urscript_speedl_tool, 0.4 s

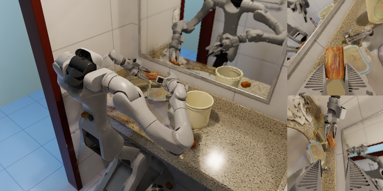R 148 822 1382, -9 38 92, 33 -86 39, 80. L 34 930 1627, 74 61 27, -11 51 -85, 62. Camera 1087, 0 56 83, 100 0 0

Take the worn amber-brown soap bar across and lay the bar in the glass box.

speedl(in_tool([0.000, 0.000, 0.000, 0.00, 0.00, 0.00]), a=5) # right
rq_move(84) # right
speedl(in_tool([-0.229, -0.043, -0.014, -0.18, -0.32, -1.16]), a=5) # left
rq_move(145) # left
